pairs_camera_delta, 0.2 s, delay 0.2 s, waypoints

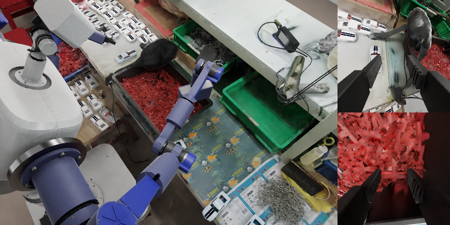R 116 -36 1127, -1 51 86, 94 -28 18, 37. L -296 -371 1199, 76 19 62, 45 53 -72, 37. Camera 1023, 1 -51 -86

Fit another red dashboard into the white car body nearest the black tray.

R: position x=-1 y=-5 z=-2 rotation rx=+1.1 ry=-0.3 rz=+0.2 grip=-5 | L: position x=+0 y=-1 z=-2 rotation rx=-0.3 ry=+0.3 rz=+0.2 grip=-1
